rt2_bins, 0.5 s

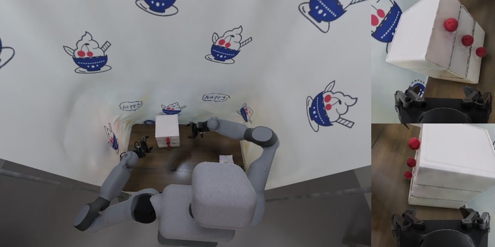R 552 65 176, 13 59 -80, 95 16 27, 89. L 453 344 173, 72 -24 -65, -69 -31 -66, 89. Camera -10 60 1362, 47 2 -88, 6 -100 2

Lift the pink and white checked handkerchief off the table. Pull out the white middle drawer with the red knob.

0 89 26 102 78 155 119 54 104 108 120 58 137 191 53
